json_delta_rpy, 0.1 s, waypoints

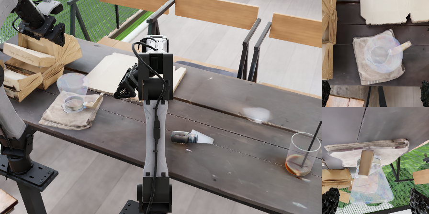R 371 90 111, -31 69 -65, -94 -30 12, 76. L 280 278 313, 48 1 -88, -1 -100 -1, 94. Camera -534 -495 877, 71 33 -62, 43 -90 0

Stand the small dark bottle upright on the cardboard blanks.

{"right": {"position": {"x": -11.0, "y": -61.8, "z": 14.5}, "rotation": {"roll": -3.9, "pitch": -2.4, "yaw": 0.8}, "grip": 0.80}, "left": {"position": {"x": -0.8, "y": -0.2, "z": -0.3}, "rotation": {"roll": 0.2, "pitch": 0.0, "yaw": -0.1}}}
